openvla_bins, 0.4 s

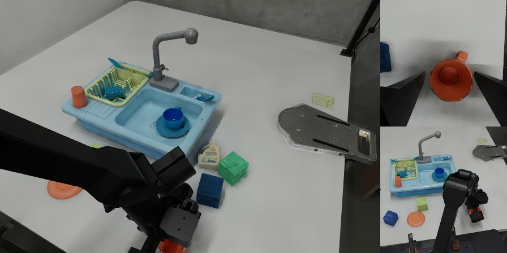R -35 239 508, 32 73 60, -39 68 -62, 80. Camera 569, 2 -68 -73

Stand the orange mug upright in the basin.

128 128 128 128 128 128 220
